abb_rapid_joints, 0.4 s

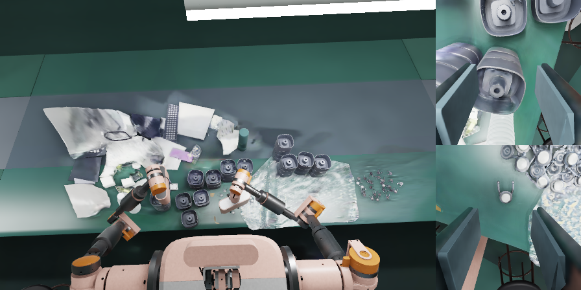R joints 138 -93 -143 -86 40 115 40, 315 -61 90, 0 0 -100, 39 -92 0, 35. L joints -118 -84 139 -124 -35 134 14, 363 244 215, -1 0 -100, -99 -11 1, 39. Camera 1 -5 1401, 45 1 -89, -3 -100 -2
T_ROB_R: MoveAbsJ [137.9,-92.9,-143.5,-85.9,39.7,115.0,39.7], vmax, fine, tool0;
T_ROB_R: g_MoveTo 34.9;
T_ROB_L: MoveAbsJ [-117.9,-84.4,138.8,-124.0,-35.0,134.4,14.0], vmax, fine, tool0;
T_ROB_L: g_MoveTo 39.0;

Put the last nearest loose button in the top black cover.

T_ROB_R: MoveAbsJ [136.9,-92.5,-144.5,-84.5,39.0,112.6,39.0], vmax, fine, tool0;
T_ROB_R: g_MoveTo 33.2;
T_ROB_L: g_MoveTo 38.4;
